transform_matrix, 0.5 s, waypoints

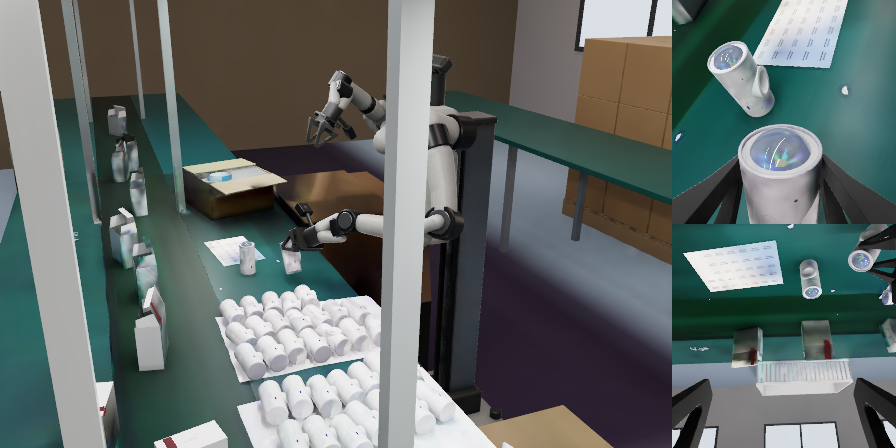R 281 -248 385, 58 2 -81, 0 100 3, 89. L 415 -76 108, 49 -70 -51, -87 -42 -26, 47. Camera 905 1708 853, -32 -88 -34, -94 34 0
right matrix: -0.814 0.004 0.580 0.281 0.020 1.000 0.021 -0.248 -0.580 0.029 -0.814 0.385; gripper: 0.089
left matrix: 0.031 -0.869 0.495 0.415 -0.573 -0.421 -0.703 -0.076 0.819 -0.261 -0.510 0.108; gripper: 0.047

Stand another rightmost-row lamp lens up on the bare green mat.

left matrix: 0.004 -0.861 0.509 0.437 -0.044 -0.509 -0.860 -0.154 0.999 -0.019 -0.040 0.094; gripper: 0.034
